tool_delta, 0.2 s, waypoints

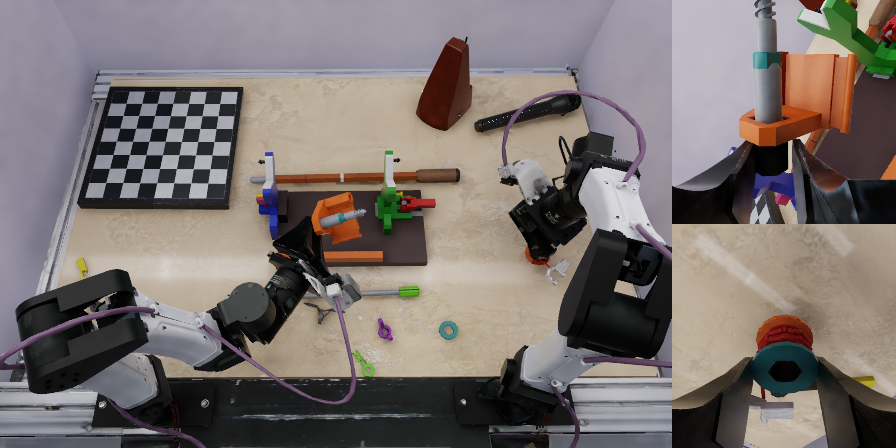R 369 887 436, -16 97 19, 77 0 64, 46. L -47 786 415, 56 -7 83, 49 84 -25, 25. Camera 957, -1 88 48, 100 1 0

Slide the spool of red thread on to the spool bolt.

R501500501500500500488 L500500500500500500488
